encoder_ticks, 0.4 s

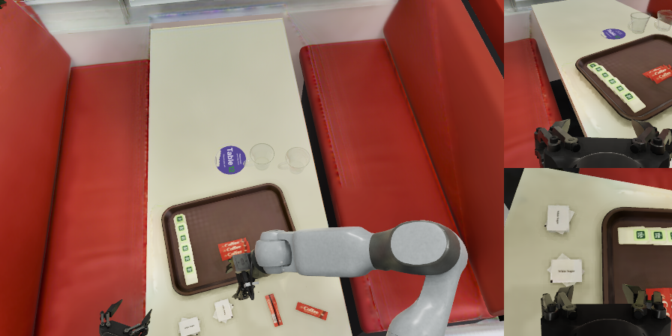R joints 47 71 -101 104 68 -23 -23, 371 83 85, -4 39 -92, 95 31 9, 71. L joints 117 -70 -71 -136 -23 32 31, 293 337 125, 79 -20 -59, -25 -97 -1, 89. Camera 61 -6 1308, 50 3 -87, 4 -100 -1
2579,2853,896,3237,2820,1785,1782,71,3382,1255,1235,505,1785,2414,2399,89

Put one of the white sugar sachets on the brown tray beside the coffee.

2572,2851,884,3265,2839,1802,1793,72,3382,1255,1235,505,1785,2414,2399,89
